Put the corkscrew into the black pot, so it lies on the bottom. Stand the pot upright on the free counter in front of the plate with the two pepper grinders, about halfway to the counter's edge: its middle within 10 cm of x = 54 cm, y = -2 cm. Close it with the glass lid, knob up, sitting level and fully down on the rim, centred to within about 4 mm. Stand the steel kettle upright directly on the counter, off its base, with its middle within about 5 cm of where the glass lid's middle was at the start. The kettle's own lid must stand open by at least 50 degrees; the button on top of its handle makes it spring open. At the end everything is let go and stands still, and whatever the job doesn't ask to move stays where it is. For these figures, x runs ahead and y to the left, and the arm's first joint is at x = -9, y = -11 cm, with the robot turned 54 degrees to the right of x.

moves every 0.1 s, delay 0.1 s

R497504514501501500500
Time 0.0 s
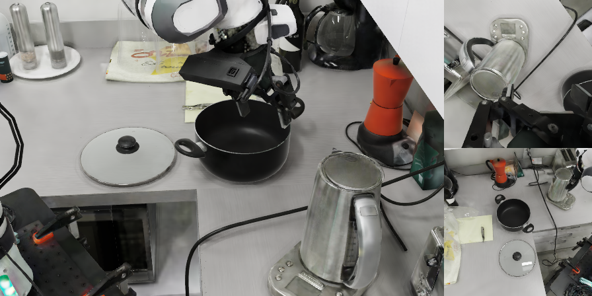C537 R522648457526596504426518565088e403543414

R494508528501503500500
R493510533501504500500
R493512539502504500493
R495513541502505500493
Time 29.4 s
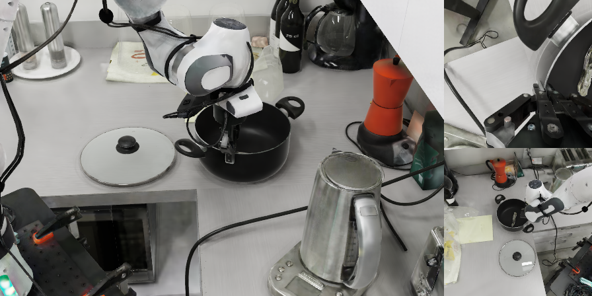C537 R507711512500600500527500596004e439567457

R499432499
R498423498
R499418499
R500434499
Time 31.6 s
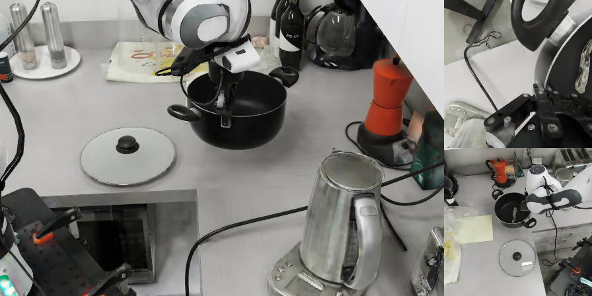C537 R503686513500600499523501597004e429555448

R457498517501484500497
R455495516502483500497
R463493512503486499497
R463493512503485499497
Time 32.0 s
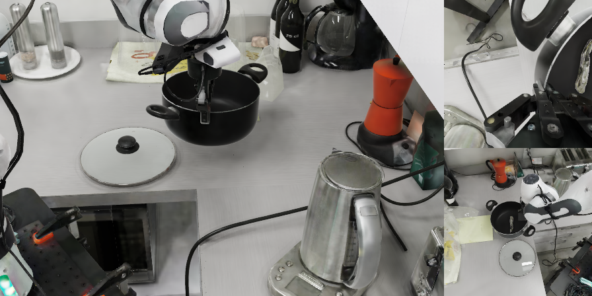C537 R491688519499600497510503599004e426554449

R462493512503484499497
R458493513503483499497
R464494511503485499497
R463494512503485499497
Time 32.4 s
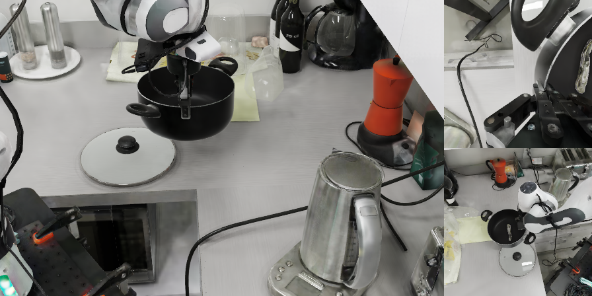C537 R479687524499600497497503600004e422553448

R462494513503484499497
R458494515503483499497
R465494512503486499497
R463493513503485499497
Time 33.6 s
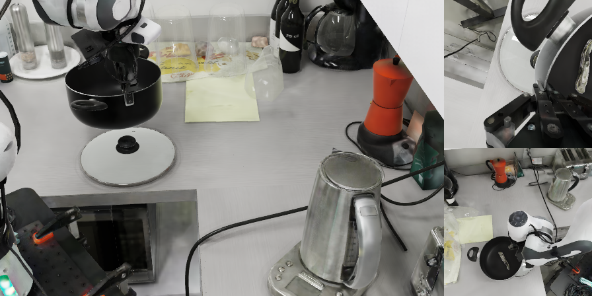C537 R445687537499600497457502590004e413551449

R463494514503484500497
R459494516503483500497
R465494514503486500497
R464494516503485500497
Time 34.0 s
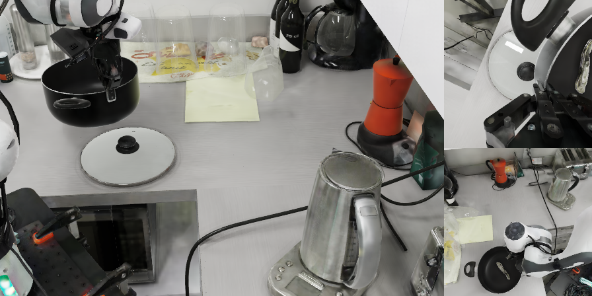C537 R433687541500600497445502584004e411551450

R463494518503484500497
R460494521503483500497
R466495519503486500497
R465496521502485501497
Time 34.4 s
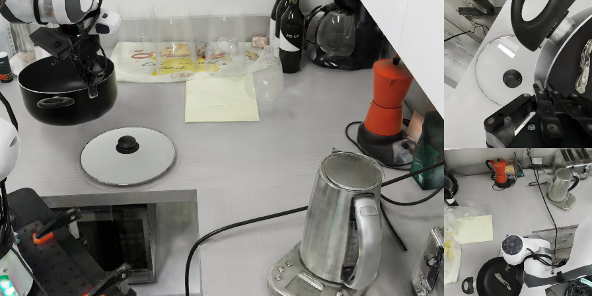C537 R422686545501600498434502575004e408551451

R463498522502483501497
R459500525501482501497
R467502521501485501497
R466509522500485502497
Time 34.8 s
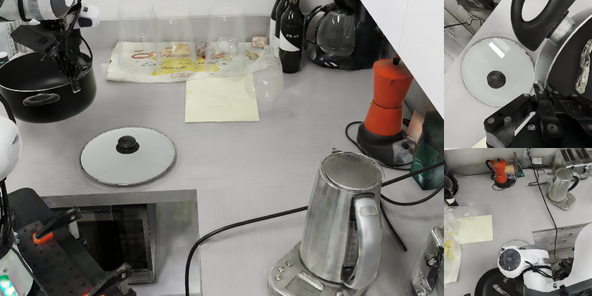C537 R411685549502600500424501565004e406551452

R466515522500484502497
R470516520500486502497
R476527518500490502497
R482537516501494502497
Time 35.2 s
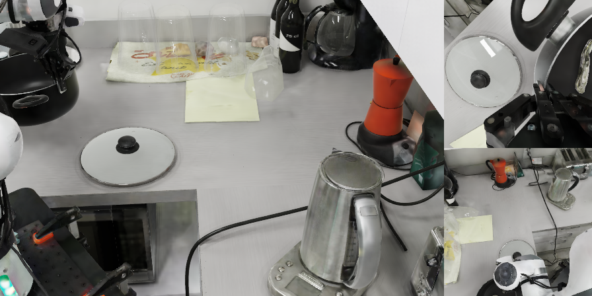C537 R402688552502600499416502555004e405553457

R488542515501496502497
R492537514501498502497
R494534513
R496528513
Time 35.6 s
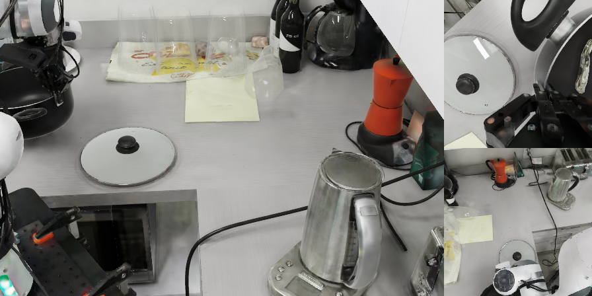C537 R399698553501600498414502551004e406558463

R496522512
R496519511
R496517510
R495515510
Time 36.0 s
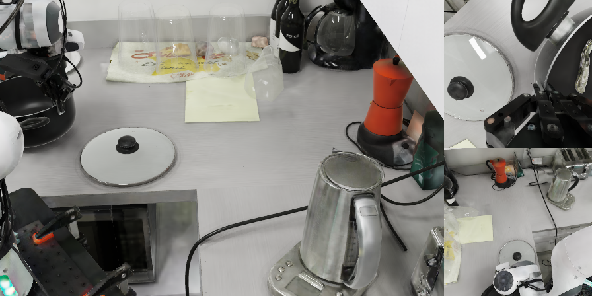C537 R399705554501600498414502551004e407561468

R495511509
R495511509
R496511509
R496512508
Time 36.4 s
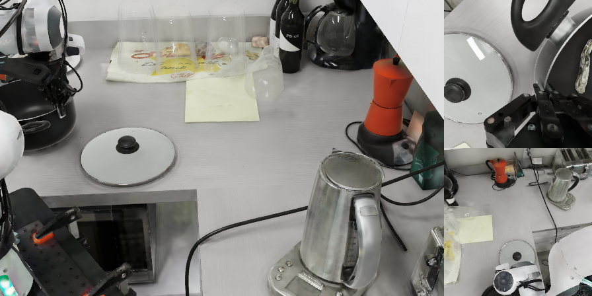C537 R399707554501600498414502551004e407563470

R496514507
R496513506
R496512505
R496512504
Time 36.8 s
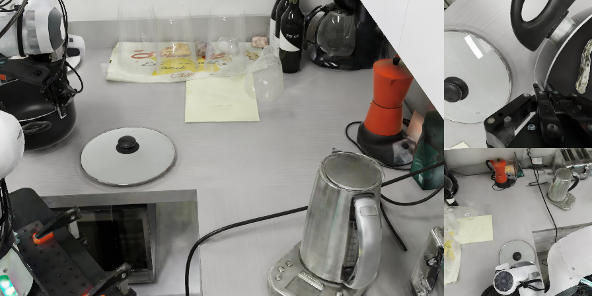C537 R399708555501600499414501551004e407564470

R497512503
R497511502500500501536
R498509501500500501536
R498506500500500500534
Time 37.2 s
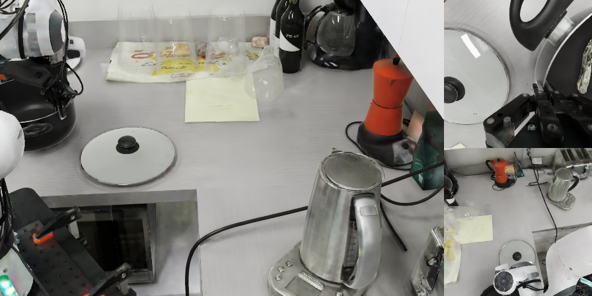C537 R398710556500600500414500551011e407565471

R499504498499500500525
R500503496499500500516
R501501496499500500508
R502500497
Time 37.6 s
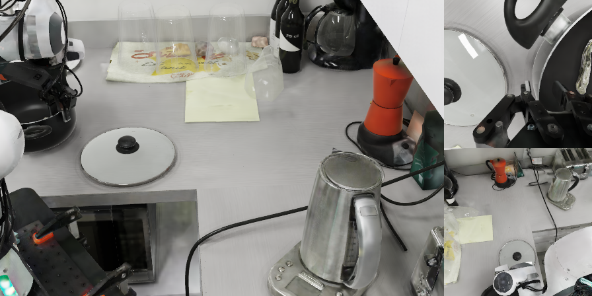C537 R397711557500600500414500551040e407566472

R502500497
R501499497
R501499497
R500499497
R500499497
R500499497
R500499497
R500499497
R500499498
R500499498
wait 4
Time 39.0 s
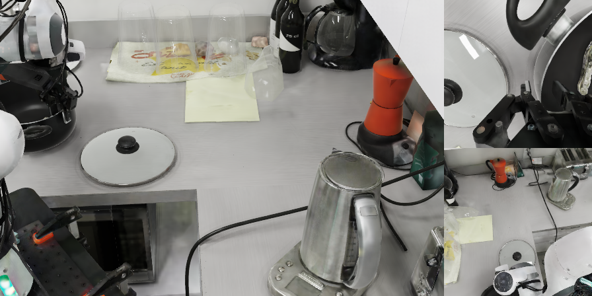C537 R398711556500600500414500551040e407565472

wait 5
R500480500
R500462500
R506449498502493500500
R512442495504487500500
R524462488505484500511
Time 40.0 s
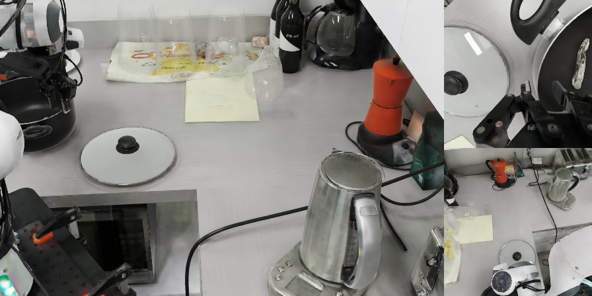C537 R398702557501600500412500548040e407561468

R535484482505483500511
R540502479505483500508
R541513482506484501509
R540516485507484501508
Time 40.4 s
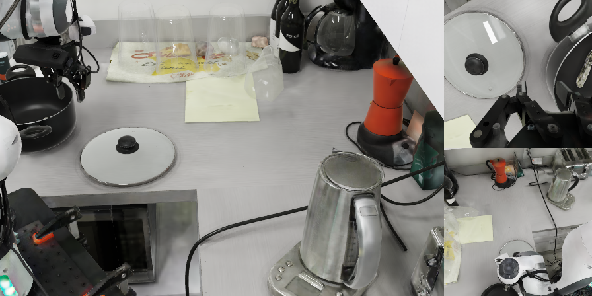C537 R409695552502600504405501532051e409556459

R540515488507484501509
R529511493507487500500
R529510494507488500509
R530511495507487500509
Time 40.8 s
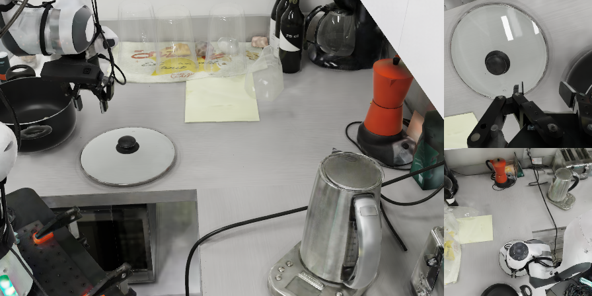C537 R422699546501600507402500518061e414555457

R532511495507486500506
R531512496507488500500
R526512499507490500507
R519511502506491500507
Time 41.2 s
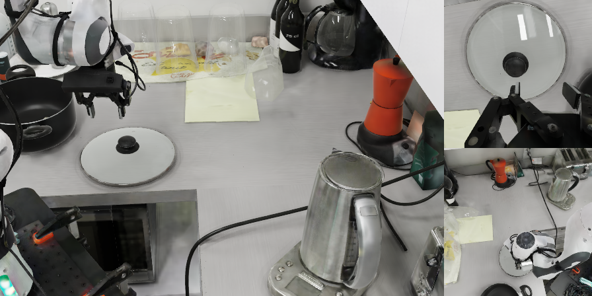C537 R432701542500599511400500505069e418555456

R514510504505492501505
R511509506505493501500
R510508507505495501500
R509508507505496500500
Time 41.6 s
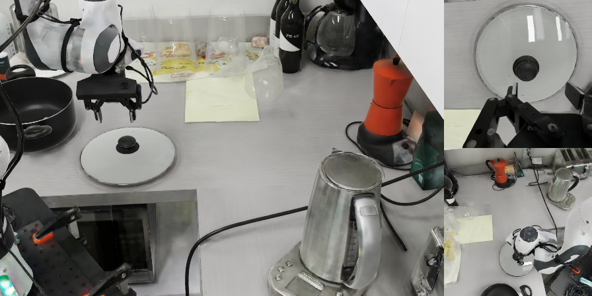C537 R437703540500599512400500498075e422556455

R508508507505496500500
R508508507505496500500
R508508507505496500500
R506507508505497501500
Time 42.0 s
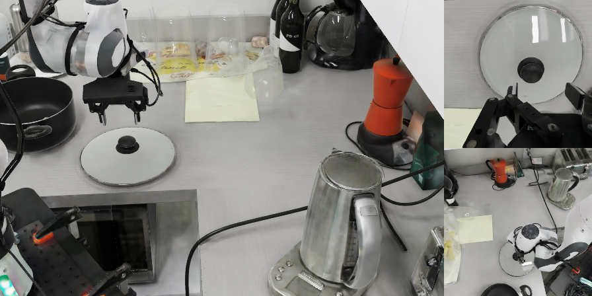C537 R440704539499599513400500495075e423557455

R504506509504498501500
R502505510504499501500
R500505510504499500500
R500504511504499500500
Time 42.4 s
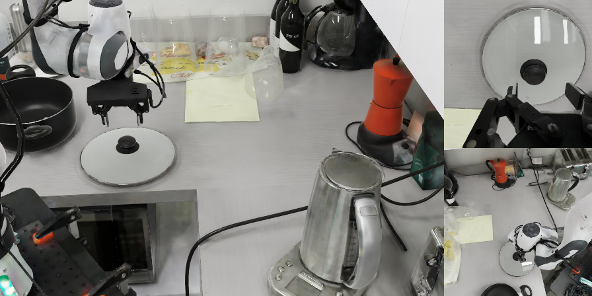C537 R441705538499599514400500493075e425557455

R500504511504499500500
R500505509503500500500
R500504506
R501502505
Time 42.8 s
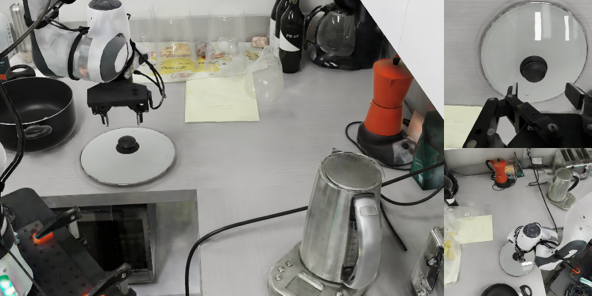C537 R441705540499599517400500492075e425558455

R502500503
R503499503
R503499501
hold
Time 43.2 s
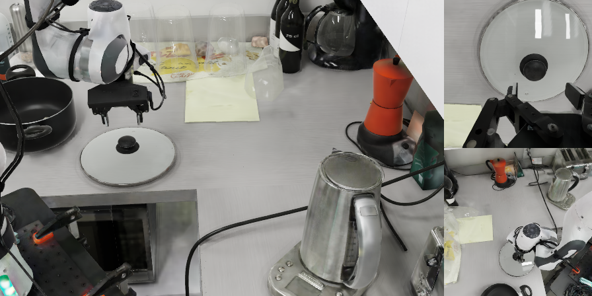C537 R441706541499598518400500492075e426558456

hold
hold
hold
hold
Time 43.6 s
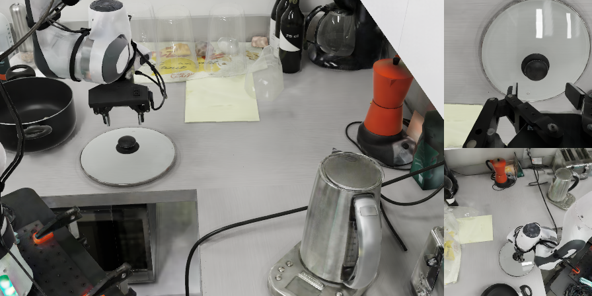C537 R441706541499598518400500493075e426558456

hold
R499515500
R500530500
R499532502
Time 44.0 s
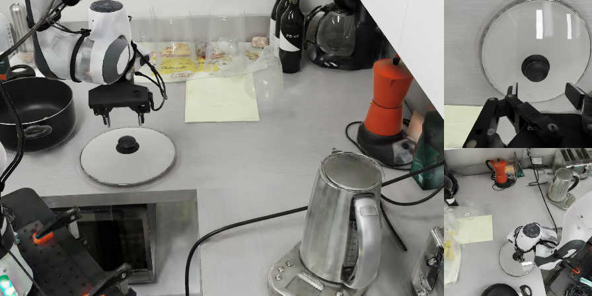C537 R442707540499599517400501493075e426559457

R498534504
R499533505
R500527506
R500522506
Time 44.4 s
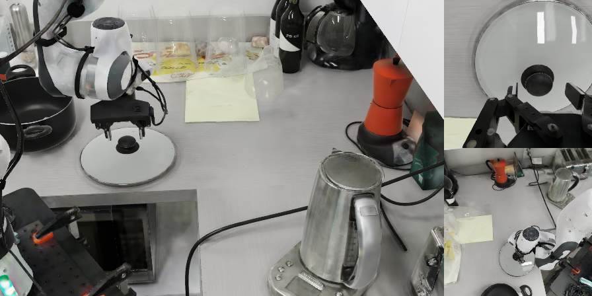C537 R441717540499599516400500493075e429564463

R500514506
R500507505
R500502505
R500499504
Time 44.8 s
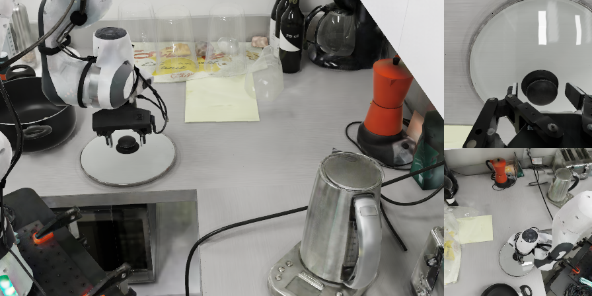C537 R441722540499599516400500493075e430568466

R500499503
R500499502
R499499502501500500460
R499500501501500500460
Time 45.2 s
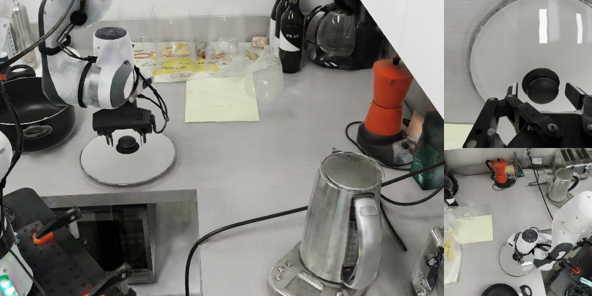C537 R442721541499599517400500493074e430568467

R499500500500500500460
R500500499500500500460
R500500499500500500460
R500502498500500501460
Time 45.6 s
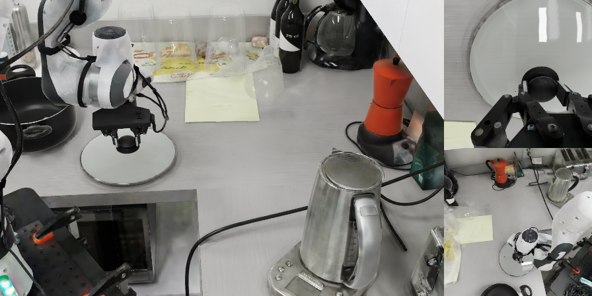C537 R441721542499598518400500493046e430568467

R500502498499500501460
R500502498499500501460
R500502498
R500502498
R500502498
R500502498
R500488498
R500475498
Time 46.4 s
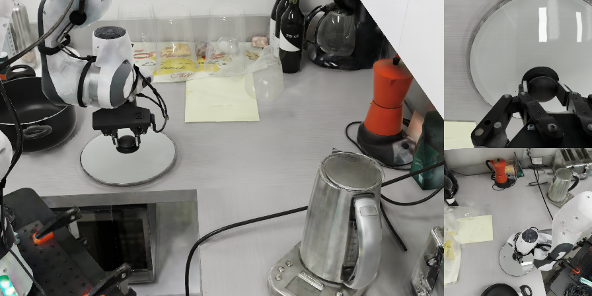C537 R441721542499598518400500493046e430568466

R500456498500496500490
R501438499501492499490
R501419499503488498490
R501407495503485497490
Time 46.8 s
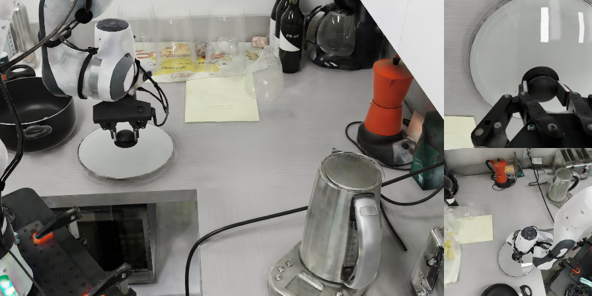C537 R441715543496598518401497490046e431565461

R501426490502488496490
R488432490501486495490
R473438494501484496490
R460450501502484497490
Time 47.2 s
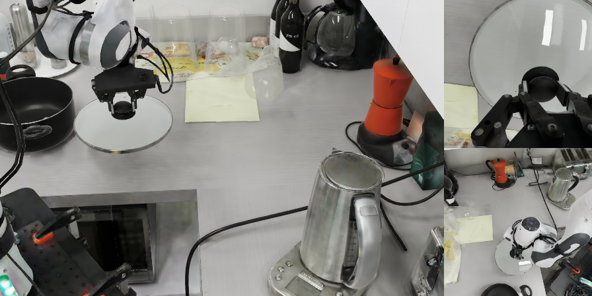C537 R439695545493598521403498477046e427555450

R457461504502485496490
R457473505502487495490
R471481501501491496490
R472485504501491496490
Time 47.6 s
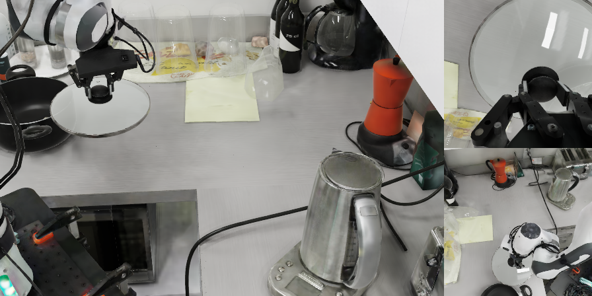C537 R425687548490597522407499464046e421551446

R470486508502491496490
R463486512502490496490
R470486511502492496490
R468486514503492496490
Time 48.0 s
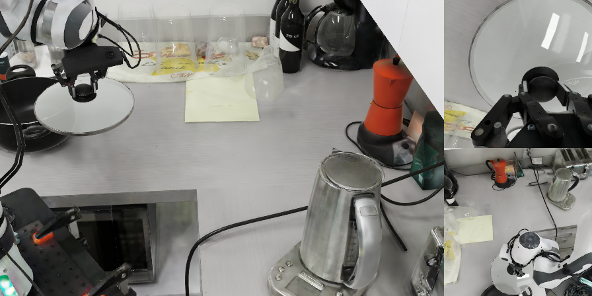C537 R415687549489597521410500456046e418551448

R467486518504492497490
R462486522504492497490
R470487521504494498490
R468487522504494498490
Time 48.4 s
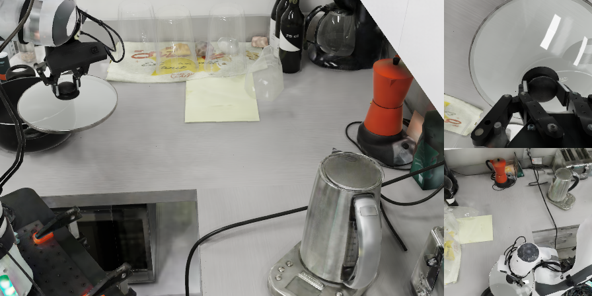C537 R404687552488597521415501448046e416552449

R466488523504493498490
R462489526505492498490
R470489523504494498490
R468489523504494499490
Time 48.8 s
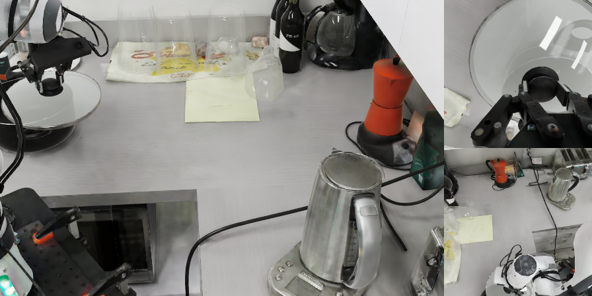C537 R393687555487597521419502441046e415553453

R468489523505494499490
R468489524505494498490
R469488523504494498490
R478488520504496499490
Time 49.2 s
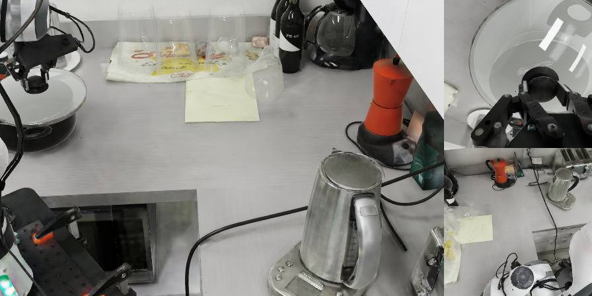C537 R384687559486597522423503436046e414555456

R483490518504497499490
R488492516504498498490
R489494515503498498490
R488493515503498499490
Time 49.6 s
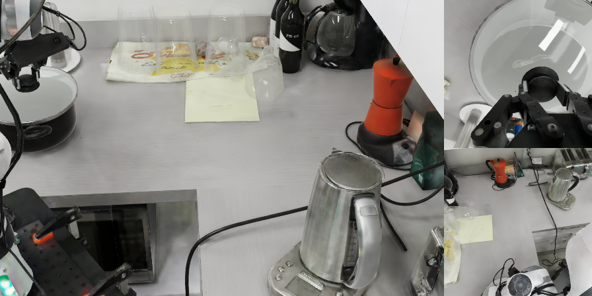C537 R378687561485596522426504433046e414556459

R488492515504498499490
R489492515504498499490
R490491515504499499490
R490491515504499499490
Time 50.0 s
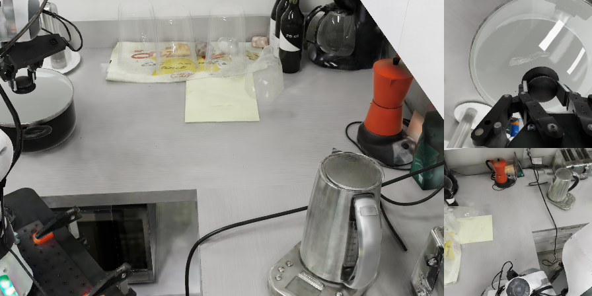C537 R375689562484596521428504431046e413558461

R491490514504499499490
R494489513504499499490
R496488512504500499490
R498487512504500499490
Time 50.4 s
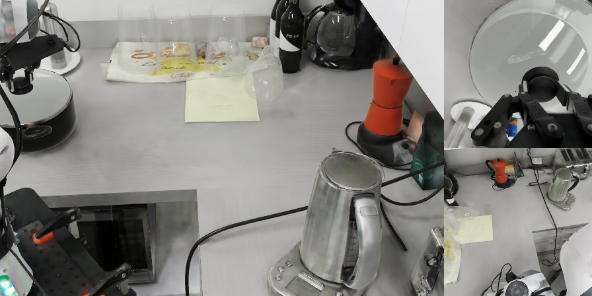C537 R373690563484596521428503430046e413559463

R498486511504500498490
R498486511504500498490
R498488509504500499490
R499490505
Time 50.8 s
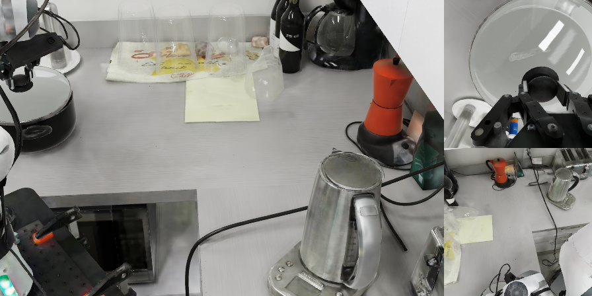C537 R373689565484596523429505430046e413559463

R502493501
R503496498
R503497497
R502499496
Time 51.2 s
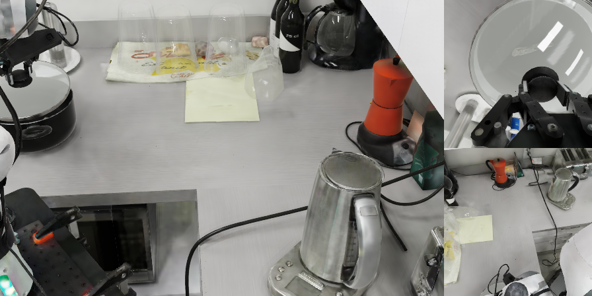C537 R372687567484596525429507430046e412558463

R501501495
R500502495
R500501496
R500500498
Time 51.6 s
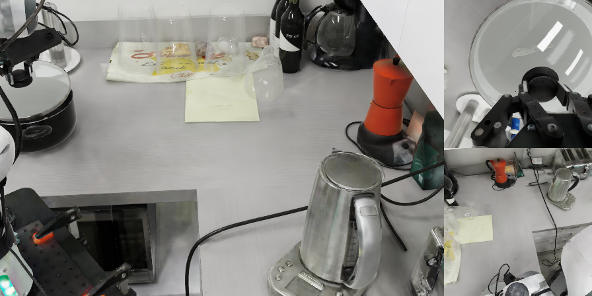C537 R373687566485596525429507430046e412558462

hold
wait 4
R499504506
R499507511499501500490
R498511515
